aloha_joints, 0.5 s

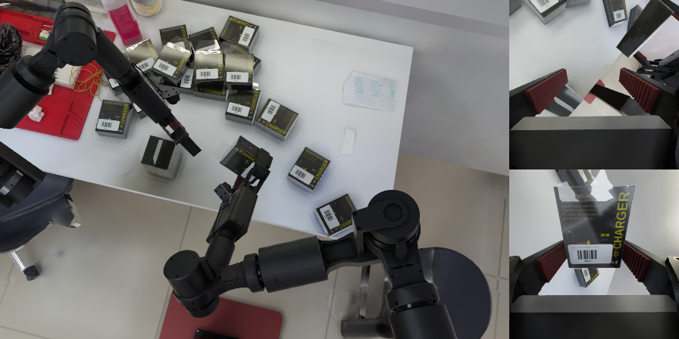R joints -5 91 4 -90 26 107 50, 485 -37 155, 85 -5 -53, 45 -44 77, 74. L joints 21 78 -72 -62 -71 102 -13, 498 118 162, -19 -48 -86, -60 -64 49, 84. Camera 208 -105 1130, 26 6 -96, 23 -97 0
[0.372, 1.360, -1.251, -1.090, -1.241, 1.774, -0.233, 0.98, -0.087, 1.596, 0.069, -1.579, 0.461, 1.876, 0.873, 0.86]

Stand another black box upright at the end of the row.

[0.426, 1.442, -1.719, -0.860, -1.290, 1.760, -0.674, 1.00, -0.087, 1.596, 0.069, -1.579, 0.461, 1.876, 0.873, 0.80]
